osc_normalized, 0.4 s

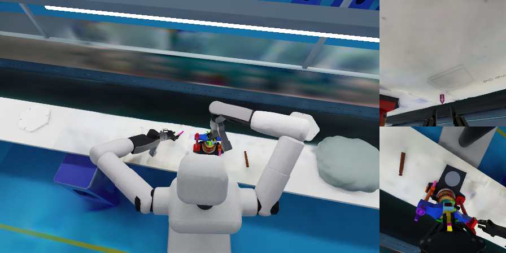R 365 -67 262, -3 -1 -100, -34 94 0, 7. L 489 174 54, 48 -45 -75, 68 73 0, 31. Camera -113 34 1297, 47 3 -88, 2 -100 -2

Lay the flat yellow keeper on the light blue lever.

[0.004, 0.003, -0.001, 0.000, 0.003, 0.014, 0.26, 0.000, 0.000, 0.000, 0.000, 0.000, 0.000, 0.16]
